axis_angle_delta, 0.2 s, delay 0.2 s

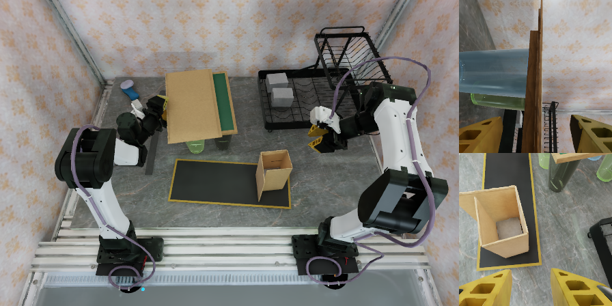R 259 -252 237, 13 68 -72, 99 -16 3, 33. L 470 207 155, 86 -51 -3, 3 0 100, 56. Camera -131 -2 854, 49 -1 -87, -2 -100 0

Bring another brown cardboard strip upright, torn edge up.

right rotation: -0.98 -0.21 0.06 0.1; gripper: 3.3
left position: -0.4 0.5 0.1; rotation: 0.07 -0.08 0.99 0.6; gripper: 2.4
